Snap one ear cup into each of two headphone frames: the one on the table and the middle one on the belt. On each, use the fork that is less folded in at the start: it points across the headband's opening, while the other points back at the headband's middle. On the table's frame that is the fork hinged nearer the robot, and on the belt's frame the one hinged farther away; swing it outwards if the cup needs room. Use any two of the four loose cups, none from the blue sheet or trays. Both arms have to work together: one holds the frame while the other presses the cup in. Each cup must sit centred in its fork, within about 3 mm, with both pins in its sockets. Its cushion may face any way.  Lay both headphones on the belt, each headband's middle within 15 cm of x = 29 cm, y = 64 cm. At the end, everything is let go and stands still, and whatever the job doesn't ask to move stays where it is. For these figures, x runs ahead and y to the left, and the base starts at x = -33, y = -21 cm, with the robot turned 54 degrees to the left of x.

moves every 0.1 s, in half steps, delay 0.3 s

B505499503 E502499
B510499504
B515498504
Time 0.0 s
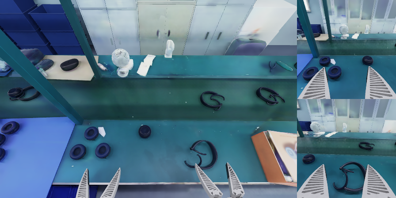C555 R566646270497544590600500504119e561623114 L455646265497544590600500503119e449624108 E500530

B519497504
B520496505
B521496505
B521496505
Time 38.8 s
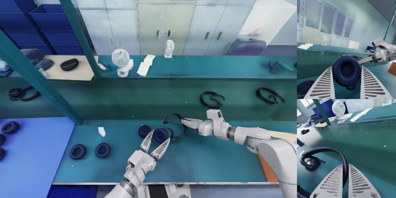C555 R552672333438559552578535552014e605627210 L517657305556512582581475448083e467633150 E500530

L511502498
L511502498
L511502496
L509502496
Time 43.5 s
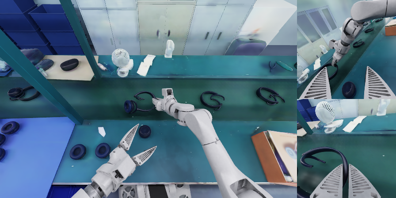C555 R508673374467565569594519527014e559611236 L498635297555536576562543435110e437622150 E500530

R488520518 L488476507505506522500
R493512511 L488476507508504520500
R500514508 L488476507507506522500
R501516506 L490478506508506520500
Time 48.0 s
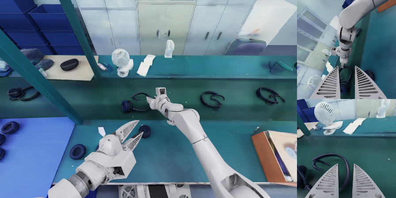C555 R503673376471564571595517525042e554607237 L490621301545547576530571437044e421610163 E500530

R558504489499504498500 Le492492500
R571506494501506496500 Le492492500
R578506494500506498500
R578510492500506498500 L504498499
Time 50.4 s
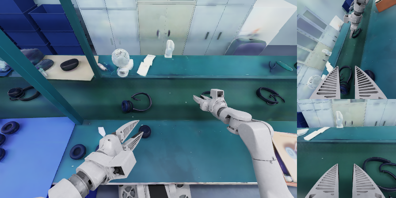C555 R584665375490558581599506508042e589624225 L490622301545547576530571437044e420609163 E500530

R545508494500502498500
R528518503
R517528508
R510526509
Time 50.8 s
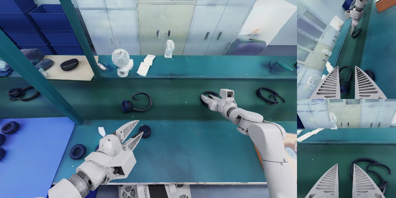C555 R596664375493557582600504506042e594624224 L490622301545547576530571437044e420609163 E500530

R508514510
R506512508
R506510508
R504510507
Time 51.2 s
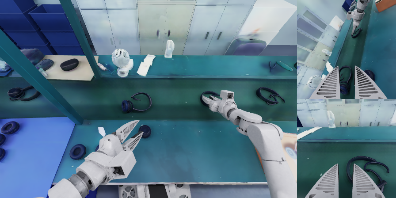C555 R599669376494557582600504505042e595623225 L490622301545547576530571437044e420609163 E500530

R506508508
R504510507
R505506505
hold
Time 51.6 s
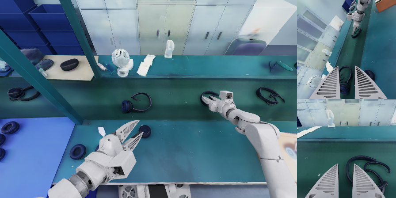C555 R600671378494557582600504505042e595623226 L490622301545547576530571437044e420609163 E500530

hold
hold
hold
R501522513
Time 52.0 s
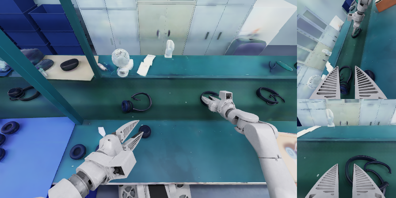C555 R600673379494557582600504505042e595622227 L490622301545547576530571437044e420609163 E500530

R499542522
R500530516
R498522516
R498526518
R496524516
R497518514
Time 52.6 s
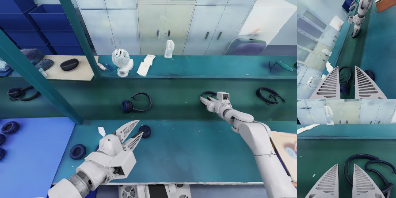C555 R600679382494557582600503505042e593621229 L490622301545547576530571437044e420609163 E500530

R497516512
R498514510
R499506506
R497506503
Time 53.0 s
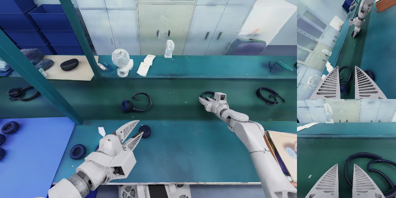C555 R600684385494557582600503505042e592619233 L490622301545547576530571437044e420609163 E500530

R497508505
R497512505
R498510508
R499506506
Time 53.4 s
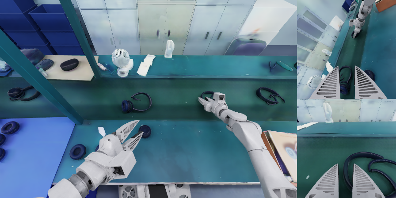C555 R600686386494557582600503505042e591617235 L490622301545547576530571437044e420609163 E500530

hold
hold
hold
hold
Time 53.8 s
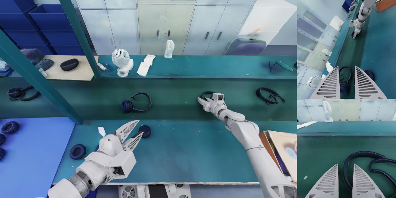C555 R600687387494557582600503505042e590616236 L490622301545547576530571437044e420609163 E500530

R498500500500500500460
R498500500500500500460
R500500500500500500479
R500500498500500500485
R500500498500500500485
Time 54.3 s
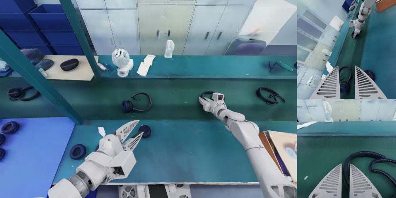C555 R600687387494557582600504505019e590616236 L490622301545547576530571437044e420609163 E500530

R500500498500500500485
hold
hold
R500504498
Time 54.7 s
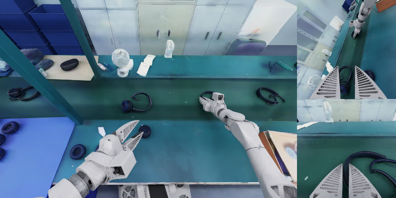C555 R600687387494557582600504505016e590616236 L490622301545547576530571437044e420609163 E500530

hold
R500488498
R500474500
R499450496502500499490
R496434493503498497490
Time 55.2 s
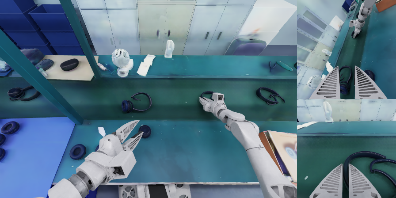C555 R599687387494557582600503505016e590617236 L490622301545547576530571437044e420609163 E500530

R496456493
R479482476504492491490
R458494461510484484490
R463504465508486485490
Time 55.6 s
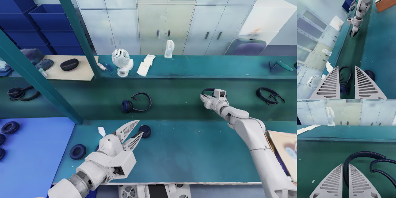C555 R598677386494556583600502507016e592619232 L490622301545547576530571437044e420609163 E500530

R466504463508488483490
R454494458511484480490
R461498466508486485490
R465500465508486483490
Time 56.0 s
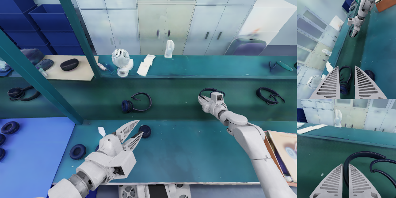C555 R590675380492551585598490516016e594624223 L490622301545547576530571437044e420609163 E500530

R454496460513484480490
R463500467510486486490
R463500465508486483490
R454494460511484480490
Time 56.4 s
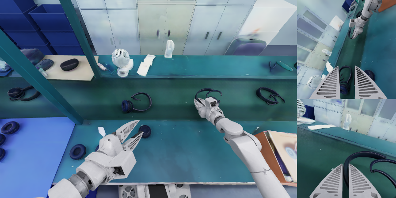C555 R580674372488546588594476526016e598628214 L490622301545547576530571437044e420609163 E500530

R463496467510486486490
R465496467510486484490
R452494460511484480490
R461496466508486485490
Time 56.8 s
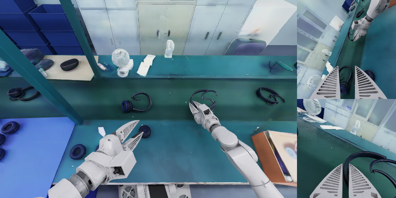C555 R572674365484543589587464533016e601629205 L490622301545547576530571437044e420609163 E500530

R463496467510486484490
R452494460513484480490
R461498466508486485490
R464496469508486485490
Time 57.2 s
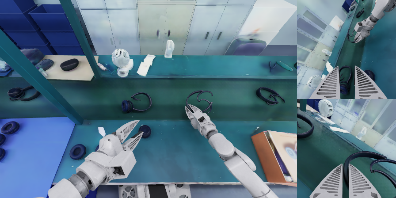C555 R564673359480539590579453538016e604630200 L490622301545547576530571437044e420609163 E500530

R451492462513482480490
R460494468510486486490
R463496467508488485490
R452494460511484480490
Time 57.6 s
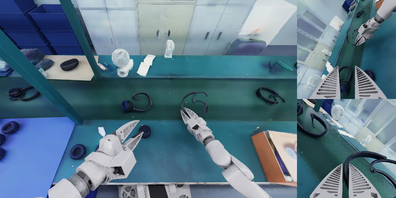C555 R553672350474535590566439543015e609629196 L490622301545547576530571437044e420609163 E500530

R462498468510486484490
R466496469510486484490
R452492460511482480490
R462494468508488485490e507498489
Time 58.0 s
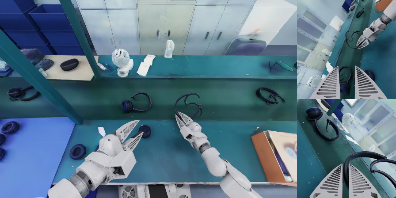C555 R546672344469533589556430545015e612628193 L490622301545547576530571437044e420609163 E500530

R466496471510488486490e504498491
R450498459510484482490
R460496468508486485490
R464494471508486483490
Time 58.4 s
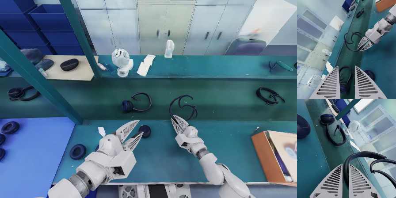C555 R537671337464531588542421545015e614627192 L490622301545547576530571437044e420609163 E500530

R453492464513484480490
R463490475510488486490
R464488477510488486490
R450486468513482480490
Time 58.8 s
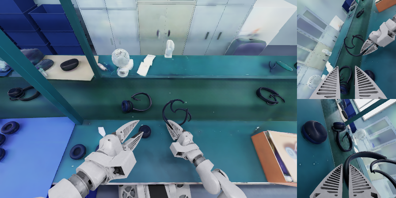C555 R526671327457530585524413543015e617626191 L490622301545547576530571437044e420609163 E500530

R460488476510486484490
R464486479510488484490 L514502518503504515500
R452488468513484480490 L527504535506506528500
R462488477510488486490 L512492536507502524500
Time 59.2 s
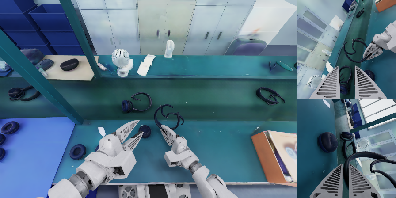C555 R518671321452530583510409539015e618626191 L490622301545547576530571437044e419608165 E500530

R464488479510488486490 L509490539506502520500
R454488471512484482490 L518500543506502520500
R462488477510486486490 L511496540507502516500
R484488496505494495490 L510502535504500507500e501486541
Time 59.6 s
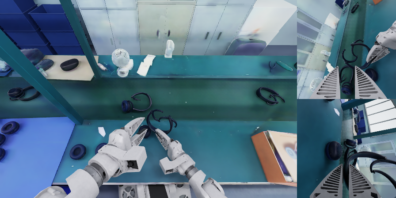C555 R509670313448531579495406533015e619625193 L497624306541553575516576437044e418605175 E500530

R497490505 L511512533e504492534
R499494506 L503512531
R499494504 L504510526
R499494504 L505504515
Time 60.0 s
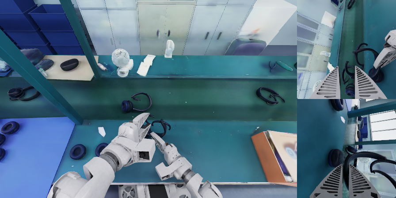C555 R505669310445531577487405529015e619625194 L500626313538554576510579439044e419604184 E500530

R500496502 L505502514
L505504514
L505506514
L505506512
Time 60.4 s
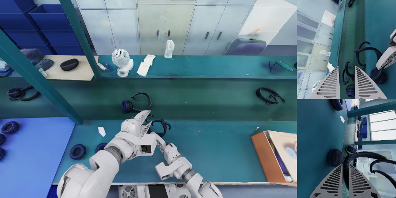C555 R505669310445531577487405529015e619625194 L501628317537554576510579439044e420604187 E500530

L505504512
L503504513
L502502511
L501500504
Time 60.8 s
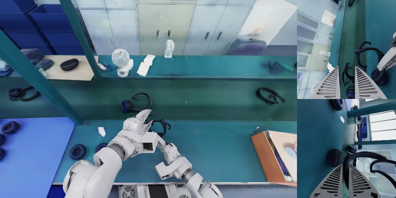C555 R505669310445531577487405529015e619625195 L502629319537554576510579439044e421604189 E500530

hold
hold
hold
L504498501501500504460
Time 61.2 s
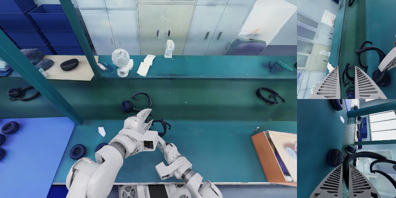C555 R505669310445531577487405529015e619625195 L502630320537554576510579439044e422604190 E500530

L506498499503500507460
L502496500501500504477
L498496501500500502492
L498498501500500500492
L498500501500498500492
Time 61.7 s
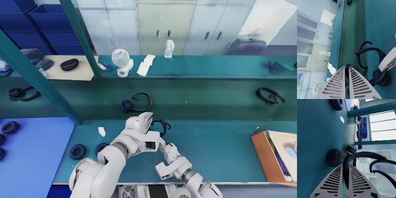C555 R505669310445531577487405529015e619625195 L503630320536554576508580440009e422604190 E500530

L493494504495496486492
L490490506490492473492
L488492505489492469492
L488494505487492468492
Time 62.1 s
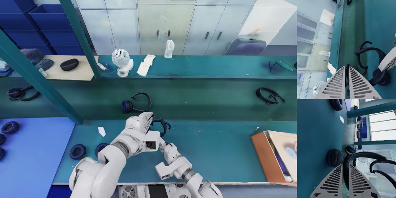C555 R504668310445530577488405528015e619625195 L503629320536554576509579439009e422604191 E500530

L488494505487492468492
L490494506487492468492
L488496505487492468492
L488498505487492468492
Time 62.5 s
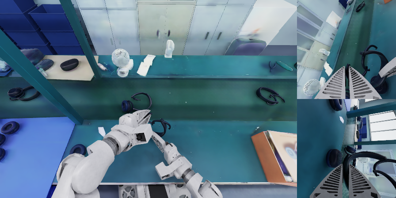C555 R504668310444530577488405528015e619625195 L500627322543552574529570434009e424607188 E500530

L486498505487492468492
L486498505487492466492
L486500505487492466492
L488500505487492468492
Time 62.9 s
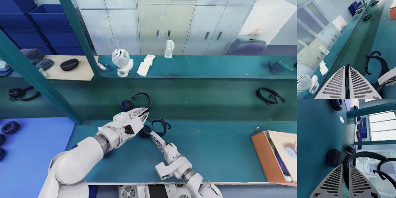C555 R504668310444530577488405528015e619625195 L497626323551548572547555431009e427611186 E500530

L488502505487492468492
L486502505487492466492
L494502501492496480492
L496502499493496484492
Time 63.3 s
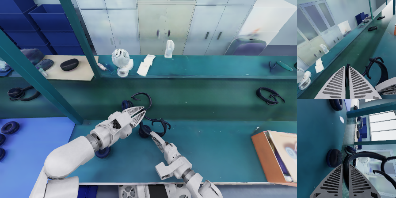C555 R504668310444530577487405528015e619625195 L494625325557542571562536430009e430615184 E500530

L494502501491496477492
L493502503491496477492
L494502501491496477492
L492502500491494477492
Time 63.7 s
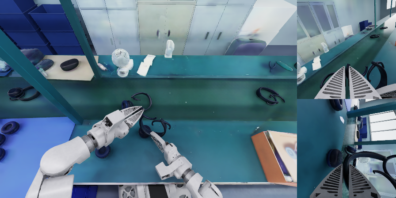C555 R504669310445531577487405528015e619625195 L492626325560537571569522431009e433617183 E500530

L494504501491496477492
L498502500495498486492
hold
hold
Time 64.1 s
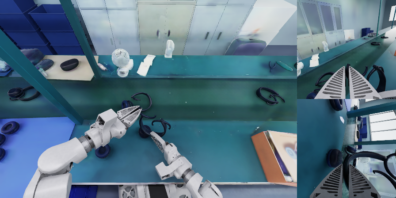C555 R505669310445531577487405529015e619625195 L489626326562532572574507433009e436619183 E500530

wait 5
L502500499500500500540
L502500499500500500540
L500500500500500500540
L500500500500500500540
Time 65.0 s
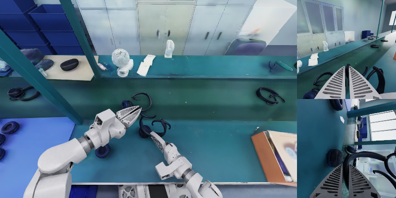C555 R505669310445531577487405529015e619625195 L489626326563530572574503433014e437620183 E500530

L500500500500500500540
L500500500500500500540
L500500500500500500532
L500500500500500500518
